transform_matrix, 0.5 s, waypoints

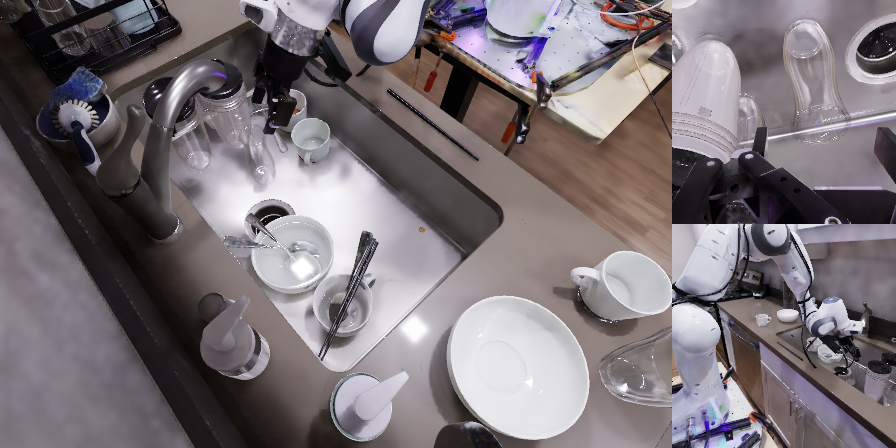R 663 -142 -3, 41 -19 -89, 36 93 -3, 79. Camera 903 339 536, -31 -34 -89, -74 67 0
matrix: -0.837 0.358 0.415 0.663 0.306 0.933 -0.188 -0.142 -0.454 -0.031 -0.890 -0.003; gripper: 0.079

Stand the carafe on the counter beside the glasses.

matrix: -0.837 0.358 0.415 0.683 0.304 0.933 -0.191 -0.146 -0.455 -0.034 -0.890 -0.037; gripper: 0.080
